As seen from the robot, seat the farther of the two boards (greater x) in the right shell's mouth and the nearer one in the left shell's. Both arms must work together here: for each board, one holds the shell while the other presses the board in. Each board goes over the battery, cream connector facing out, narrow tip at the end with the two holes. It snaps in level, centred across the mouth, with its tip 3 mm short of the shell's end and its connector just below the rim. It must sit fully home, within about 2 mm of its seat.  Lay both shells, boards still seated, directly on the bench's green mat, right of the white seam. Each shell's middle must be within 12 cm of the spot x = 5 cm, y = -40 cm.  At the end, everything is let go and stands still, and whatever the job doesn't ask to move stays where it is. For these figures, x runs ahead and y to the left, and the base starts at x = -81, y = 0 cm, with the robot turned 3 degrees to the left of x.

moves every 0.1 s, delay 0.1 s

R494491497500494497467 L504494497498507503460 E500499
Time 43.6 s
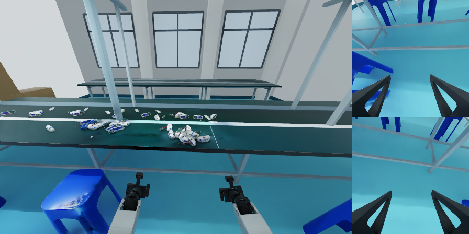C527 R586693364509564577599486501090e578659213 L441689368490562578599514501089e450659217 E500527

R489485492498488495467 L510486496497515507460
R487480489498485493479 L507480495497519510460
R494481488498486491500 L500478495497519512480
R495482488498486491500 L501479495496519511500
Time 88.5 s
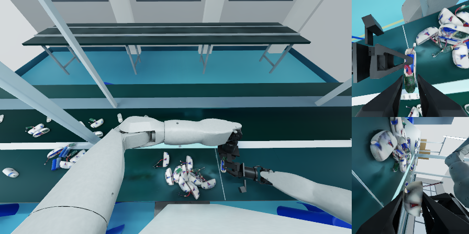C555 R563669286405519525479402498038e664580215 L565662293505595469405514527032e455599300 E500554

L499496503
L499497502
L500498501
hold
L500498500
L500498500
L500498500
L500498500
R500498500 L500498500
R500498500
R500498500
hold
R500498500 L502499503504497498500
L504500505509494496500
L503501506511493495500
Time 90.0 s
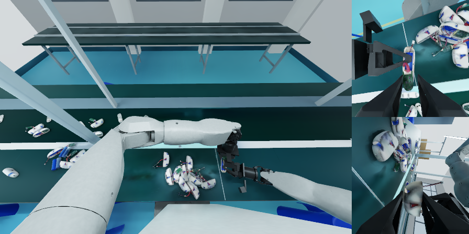C555 R563670286405520525479402498038e664580215 L565662295507596473404513524032e454600300 E500554

L503501503510494495500e489515488
L502501501506497497500e494514489
L501503495
L499502495499500500482
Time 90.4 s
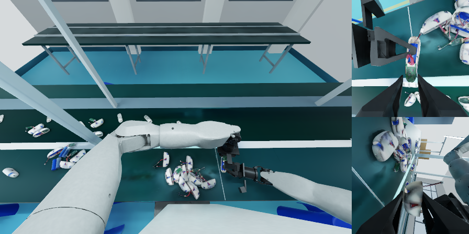C555 R563670286405520525479402498038e664580215 L567662298515598485403517518032e451603297 E500554

L500498498500500500482
L500498498500500500490
L501498499
hold
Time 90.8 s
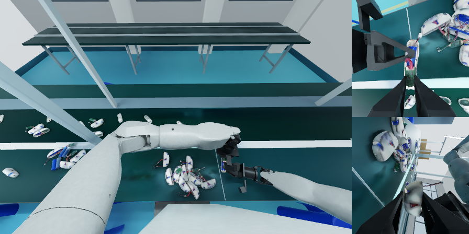C555 R563670286405520525479402498038e664580215 L567663297514598484403517519016e451604297 E500554

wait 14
L500498498496501502500
L499498497492502503500
L500498496490503504500
L501498498491503504500
L501498498491503504500
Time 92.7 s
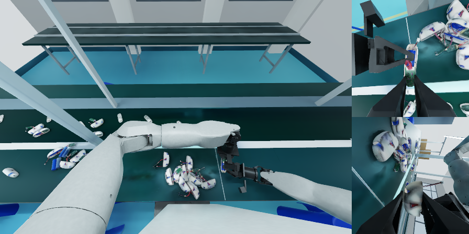C555 R563670286405520525479402499038e664580215 L566663295509596474403515519016e453604297 E500554

L502497498491503504500
L501497500495502502500
L502498501
L501498501
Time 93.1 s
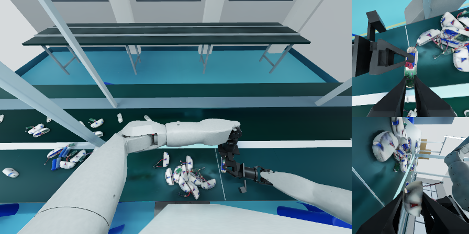C555 R563670286405520525479402499038e664580215 L566663294504593464403512520016e457603297 E500554

L500498502
L500498502
L500497501
L500497501
L500498501
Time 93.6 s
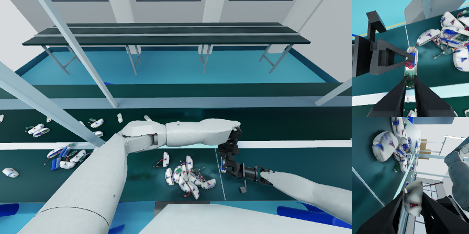C555 R563670286405520525479402499038e664580215 L567663294504593464403513521016e457603297 E500554

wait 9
L500498501
L500498502
L500498502
L501498501
L501498500500500500518
L501498500500500500518
L500497500500500500511
L500498500
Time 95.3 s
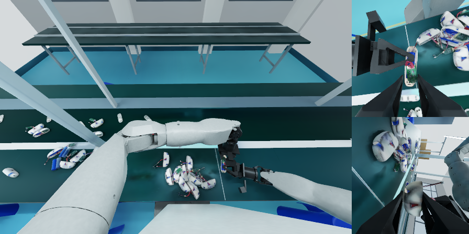C555 R563670286405520525479402499038e664580215 L567662295504593465403513521033e457603297 E500554

hold
hold
L499491500503503499500
L498483500506506498500
L499486500505505499500e497485509
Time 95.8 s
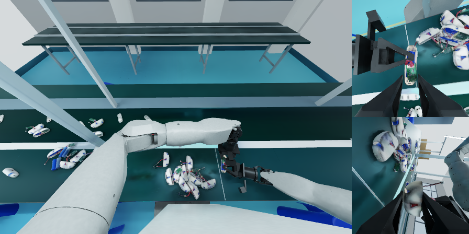C555 R563670286405520525479402499037e664580215 L567661295504594467404513523033e457602298 E500554

L499493500502502500500e499489506
L499498501
hold
hold
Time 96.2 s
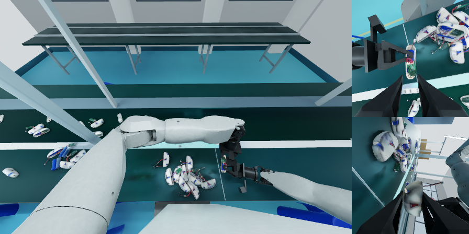C555 R563670286405520525479402499037e664580215 L566657296504596471405513528033e457599300 E500554

hold
hold
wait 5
L499500498506498498467
L498501496512495497467
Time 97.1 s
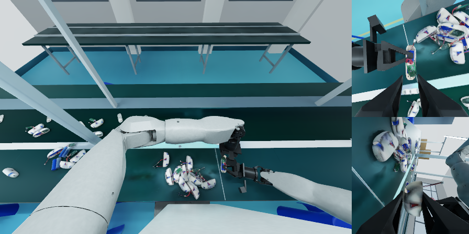C555 R563670286405520525479402499037e664580215 L567658296505596471404513527026e456599300 E500554

L495501494515494497481
L496500492514495496500
L497499494515495496500
L496499494515494496500e487515488
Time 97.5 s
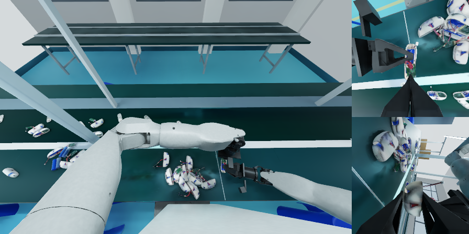C555 R563670286405520525479402499037e664580215 L566659295510599489403512522000e452600299 E500554

L498501495509497497500e492517486
L499506492
L500504497
R500498500 L500502504
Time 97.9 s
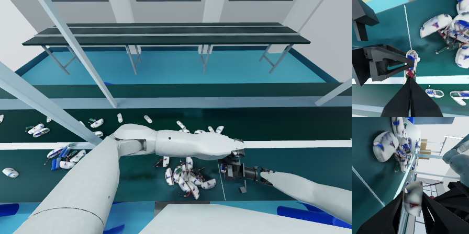C555 R563670285405520525479402499037e664580215 L565661291514599501403514519000e449606295 E500554

L501501505501502501500e502506494
R499498500 L503499505501504501500e503506494
L504499503501505500500
L504498502501506500500
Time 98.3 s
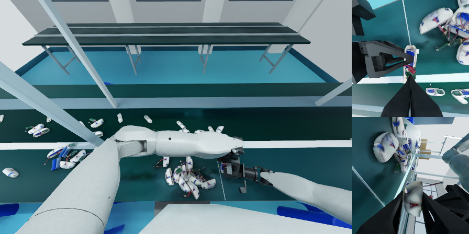C555 R563670285405520525479402499037e664580215 L565662294514599501403514521000e449607294 E500554

L504497504502506500500
L504497505502506500500
L503496505502504500500e503501498
L502496504e502502497
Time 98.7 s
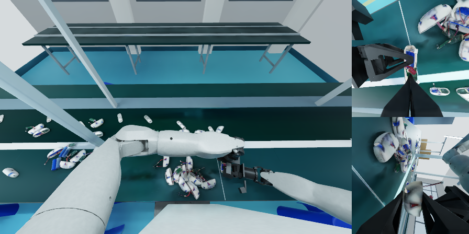C555 R563670285405520525479402499037e664580215 L566662294514599501405513529000e450607294 E500554

L501498501
hold
L500498501
L500497502
L500498501
hold
L500498500
L500498500
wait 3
L499495500494496501533
L497491499488491502533
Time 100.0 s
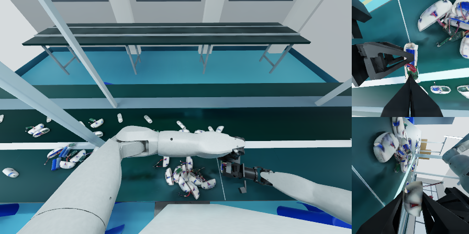C555 R563670285405520525479402499037e664580215 L567662294514599501405513530004e451608294 E500554

L497493499487491501525
L497497499490493501506
L496500497490495502500
L495501497490495502500e498492505
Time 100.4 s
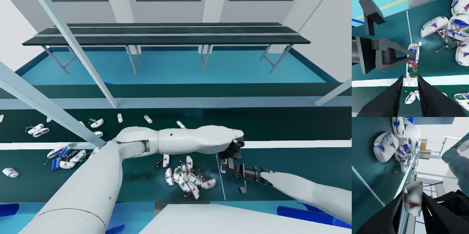C555 R563670285405520525479402499037e664580215 L567659294513598489403515520032e451609293 E500554

L498504499494496501500e498490506
L500503504
L501502505
L501504502
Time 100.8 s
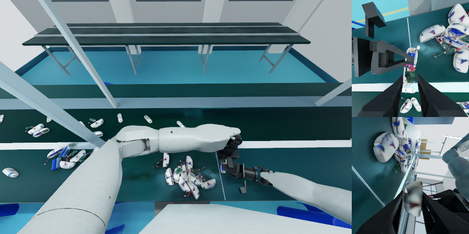C555 R563670285405520525479402499037e664580215 L565661293511597480402514514032e451608294 E500554

L501505501
L501504501
hold
hold
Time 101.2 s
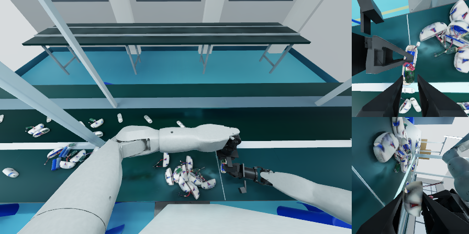C555 R563670285405520525479402499037e664580215 L565663294511598481402514513032e451608294 E500554

L501499499500500499483
L501499499500500499483
L500499499500500500491
hold
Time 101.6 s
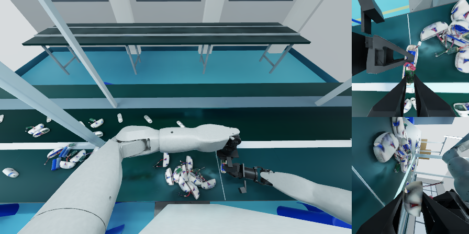C555 R563670285405520525479402499037e664580215 L565663294512598481402514513016e451608294 E500554

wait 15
L501498501500503500500
L502498502501506500500
L504498502502507500500
R500497501 L505497503502507500500
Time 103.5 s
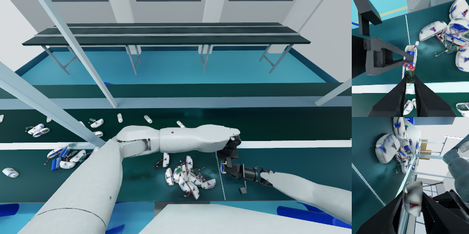C555 R563671285405521525478402499037e664580215 L565664294510598481403514518016e452608294 E500554

R500497501 L505496504502507500500
R500497500 L505496505502507500500
R500498500 L504496504501504500500
L503496504
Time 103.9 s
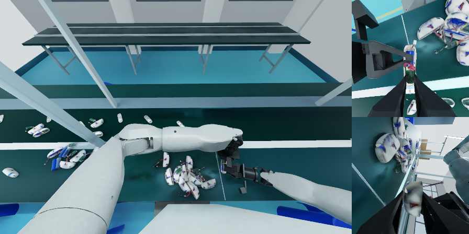C555 R563671285405521525479402499037e664580215 L567664294508598482405513527017e454606295 E500554

L501497503
L501497503
L501497503
L501497502
L500498501
hold
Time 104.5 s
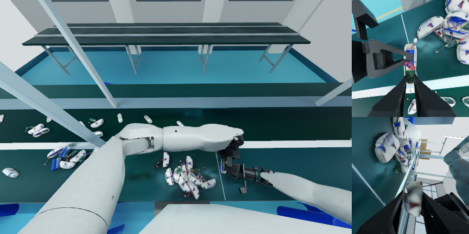C555 R563671285405520525479402499037e664580215 L567664294508598482405513528017e455606296 E500554

L500498501
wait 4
L501499500
L501500501
L501500502
L502500502
L502499501
R500498500
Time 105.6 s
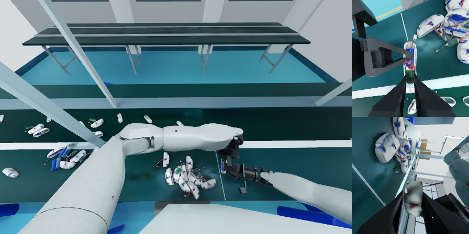C555 R563671285405521525479402499037e664580215 L567664295508598482405513528017e455606296 E500554

R500498500 L501499500500500500513
R500498500 L501499500500500500513
R499497500 L501498499500500499509
R498497499 L502497498
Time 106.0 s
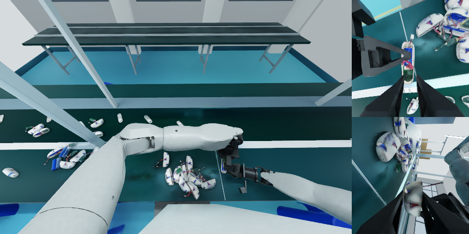C555 R564671285406521526478402499037e664580215 L567665296507598482405512528027e455606296 E500554

R498497499 L502498498
R498497499 L502498499
R498497500 L499489497
R498497500 L497480494500499500500
